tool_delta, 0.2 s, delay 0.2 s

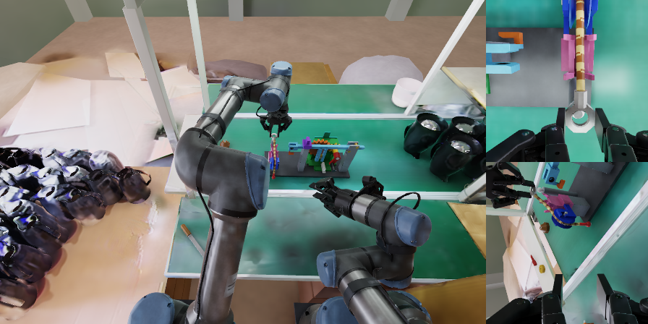R 230 663 440, -44 57 70, 40 82 -41, 34. L 132 740 792, 0 100 -2, -100 0 3, 30. Camera 914, -1 76 65, 100 1 0

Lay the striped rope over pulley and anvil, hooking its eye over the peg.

R500500500500500500499 L498500504500500500471
